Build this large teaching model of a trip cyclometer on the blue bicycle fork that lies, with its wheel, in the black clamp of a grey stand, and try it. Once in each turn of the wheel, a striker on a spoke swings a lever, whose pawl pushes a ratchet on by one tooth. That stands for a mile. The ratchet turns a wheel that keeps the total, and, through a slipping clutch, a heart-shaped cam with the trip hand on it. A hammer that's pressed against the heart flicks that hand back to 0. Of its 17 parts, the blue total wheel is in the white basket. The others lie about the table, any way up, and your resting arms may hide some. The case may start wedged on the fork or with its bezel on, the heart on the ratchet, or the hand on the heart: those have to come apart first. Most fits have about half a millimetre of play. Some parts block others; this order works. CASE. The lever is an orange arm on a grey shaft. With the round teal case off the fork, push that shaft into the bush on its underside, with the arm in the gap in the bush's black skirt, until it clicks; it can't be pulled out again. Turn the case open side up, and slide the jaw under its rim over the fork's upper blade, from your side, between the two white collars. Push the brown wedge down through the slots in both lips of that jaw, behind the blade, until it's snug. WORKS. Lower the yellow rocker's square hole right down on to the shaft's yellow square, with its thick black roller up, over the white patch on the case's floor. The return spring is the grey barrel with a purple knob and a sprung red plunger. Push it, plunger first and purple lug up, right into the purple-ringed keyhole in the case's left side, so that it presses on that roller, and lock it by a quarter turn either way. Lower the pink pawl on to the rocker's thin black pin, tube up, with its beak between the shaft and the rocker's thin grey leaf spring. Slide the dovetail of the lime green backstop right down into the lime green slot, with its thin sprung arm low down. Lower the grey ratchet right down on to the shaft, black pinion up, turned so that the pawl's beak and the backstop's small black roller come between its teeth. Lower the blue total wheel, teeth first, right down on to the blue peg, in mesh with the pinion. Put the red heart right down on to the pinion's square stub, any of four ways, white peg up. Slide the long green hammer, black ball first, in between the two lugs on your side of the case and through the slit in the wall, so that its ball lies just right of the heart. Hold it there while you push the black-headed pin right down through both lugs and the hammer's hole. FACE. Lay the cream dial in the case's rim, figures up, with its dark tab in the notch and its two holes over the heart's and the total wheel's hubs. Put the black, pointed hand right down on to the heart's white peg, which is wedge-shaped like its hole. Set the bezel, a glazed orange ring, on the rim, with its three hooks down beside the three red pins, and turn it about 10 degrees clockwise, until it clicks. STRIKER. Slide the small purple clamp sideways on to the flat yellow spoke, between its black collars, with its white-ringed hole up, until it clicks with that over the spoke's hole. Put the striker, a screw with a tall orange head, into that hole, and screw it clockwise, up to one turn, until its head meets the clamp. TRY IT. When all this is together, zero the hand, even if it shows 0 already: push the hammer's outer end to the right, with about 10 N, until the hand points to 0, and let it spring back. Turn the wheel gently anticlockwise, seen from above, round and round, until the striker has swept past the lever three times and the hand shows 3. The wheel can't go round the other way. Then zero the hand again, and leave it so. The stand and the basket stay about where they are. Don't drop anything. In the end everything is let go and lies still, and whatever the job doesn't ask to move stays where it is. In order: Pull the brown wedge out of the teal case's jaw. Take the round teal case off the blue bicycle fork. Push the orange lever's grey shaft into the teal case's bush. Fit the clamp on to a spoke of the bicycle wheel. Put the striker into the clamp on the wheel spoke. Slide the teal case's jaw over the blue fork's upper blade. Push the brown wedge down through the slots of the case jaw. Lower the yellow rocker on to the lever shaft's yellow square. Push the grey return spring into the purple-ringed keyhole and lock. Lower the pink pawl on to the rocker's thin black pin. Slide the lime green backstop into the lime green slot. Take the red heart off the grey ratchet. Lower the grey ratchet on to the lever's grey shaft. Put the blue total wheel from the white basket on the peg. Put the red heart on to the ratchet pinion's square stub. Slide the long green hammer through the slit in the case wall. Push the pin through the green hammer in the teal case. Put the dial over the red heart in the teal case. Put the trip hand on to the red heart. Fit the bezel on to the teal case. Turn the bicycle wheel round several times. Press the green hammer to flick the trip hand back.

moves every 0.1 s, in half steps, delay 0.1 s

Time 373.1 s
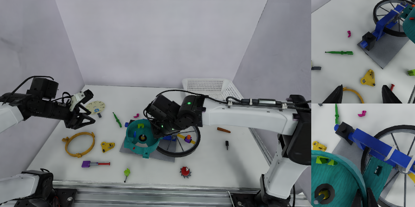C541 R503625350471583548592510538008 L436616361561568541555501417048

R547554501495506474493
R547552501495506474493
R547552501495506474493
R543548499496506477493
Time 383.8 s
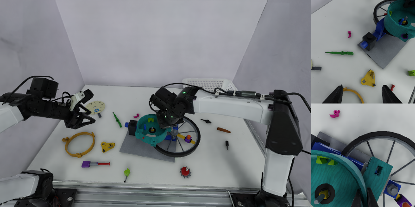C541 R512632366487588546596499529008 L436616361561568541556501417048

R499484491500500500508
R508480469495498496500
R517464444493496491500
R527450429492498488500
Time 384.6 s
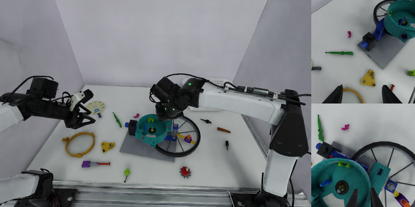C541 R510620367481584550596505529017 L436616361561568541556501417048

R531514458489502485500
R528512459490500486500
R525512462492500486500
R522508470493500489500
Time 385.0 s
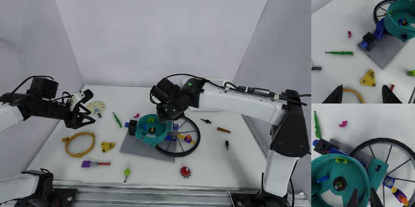C541 R511621365483586548596503529017 L436616361561568541556501417048

R522510481495500492500
R519514490495500492500
R514516497496500494500
R506514500
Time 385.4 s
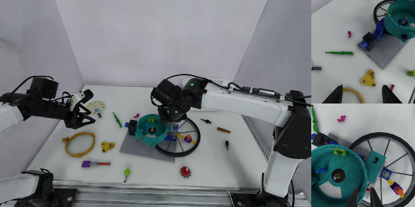C541 R513620361485587547596501529017 L436616361561568541556501417048

R501510503
R497506501
R497502503
R497502503
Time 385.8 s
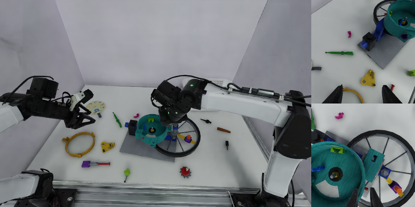C541 R514622361487588546596500529017 L436616361561568541556501417048

R497502501
R496502500
R496502500
R496502500
R496502500
R496502500
R496502500
R514488520498494489513
R532474540497488480513
R543464550495484473510
R563468554491480467505
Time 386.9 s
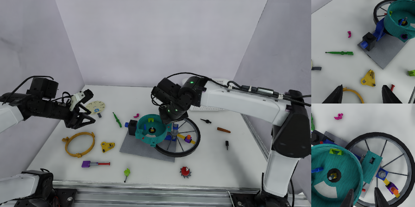C541 R515619364488588546595497531030 L436616361561568541556501417048

R577478544485476460500
R574490530483476461500
R579506530481472461500
R582520527478470462500
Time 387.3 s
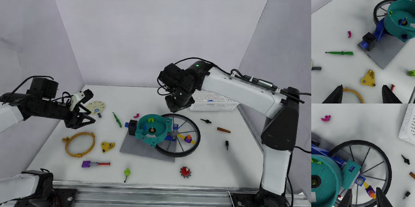C541 R524614373497590543591485538034 L436616361561568541556501417048

R573524523479472466500
R573528528478472468500
R570532531477470470500
R565532527476472472500
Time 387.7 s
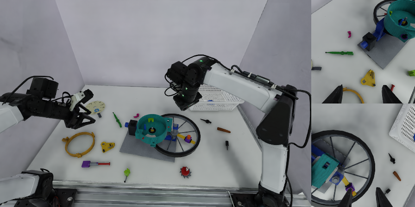C541 R536618378507593536584475549034 L436616361561568541556501417048

R568540530476472472500
R568544530476472472500
R565544527478472474500
R570550524473472475500
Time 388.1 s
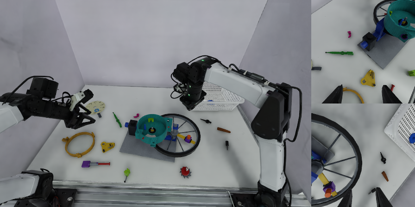C541 R546623384515595529575470560034 L436616361561568541556501417048

R575558522471470474500
R575562516469472475500
R580568509466470477500
R579566506465470480500
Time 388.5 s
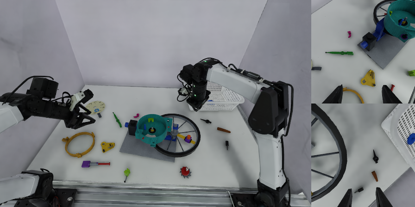C541 R557629388521595522564469570034 L436616361561568541556501417048

R578564504466470483500
R579564500465470485500
R578564497464470488500
R575562494465472491500
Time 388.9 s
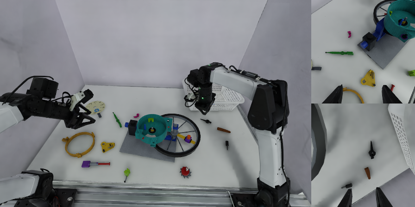C541 R569637390528595511553475581034 L436616361561568541556501417048

R576564492464472493500
R573562487463472495500
R566558484465474497500
R548546486470478499500
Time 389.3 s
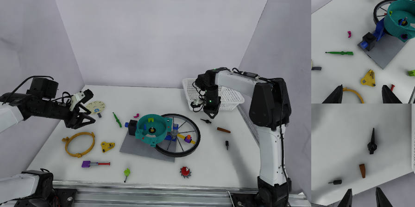C541 R581644390531595501543485589034 L436616361561568541556501417048

R535544486477482500500
R527542485480486501500
R523542483482488502500
R523538485485492501500
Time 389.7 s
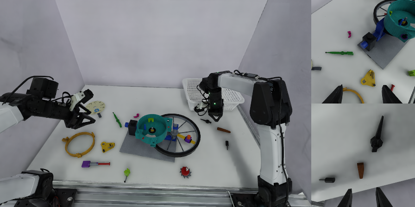C541 R587649389532595496536492593034 L436616361561568541556501417048

R520534486487494501500
R516532487487496501500
R516530487487496501500
R516530487487496501500
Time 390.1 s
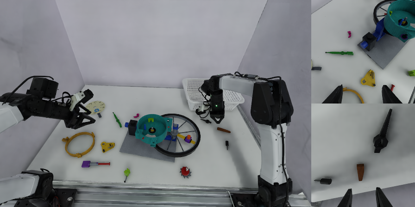C541 R590652389531595495533494594034 L436616361561568541556501417048

R517530483485496501500
R513526483487498500500
R510522485487498500500
R506518485489500500500
